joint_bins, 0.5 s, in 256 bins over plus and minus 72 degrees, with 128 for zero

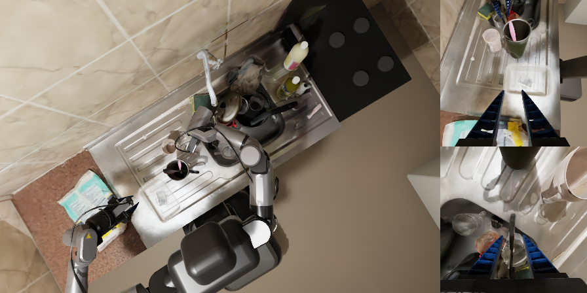R joints -90 -53 86 -66 72 -75 -4, 460 -182 78, -8 12 -99, 81 58 1, 42. L joints -72 101 -63 -110 -46 -62 -29, 340 221 222, 10 -57 -82, -98 -17 0, 35. Camera 312 -216 1423, 3 -2 -100, -51 -86 0

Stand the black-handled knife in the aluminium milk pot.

136 134 131 130 131 139 134 104 128 128 128 128 128 128 128 89
